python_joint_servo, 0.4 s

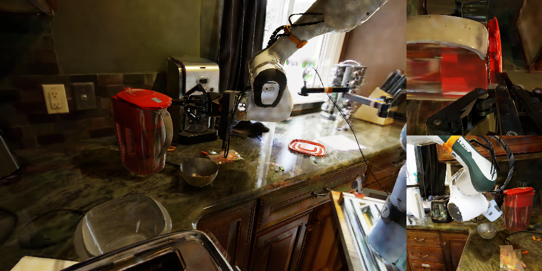R joints -41 -1 33 -140 151 126 -74, 655 -17 250, 97 25 0, -1 2 100, 0. Camera 343 594 413, 31 -87 -37, -94 -35 4
arm.servo_j([-0.717, -0.012, 0.568, -2.441, 2.640, 2.197, -1.284])
arm.gripper.move(0.000)

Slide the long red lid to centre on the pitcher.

arm.servo_j([-0.709, 0.054, 0.571, -2.365, 2.634, 2.234, -1.287])
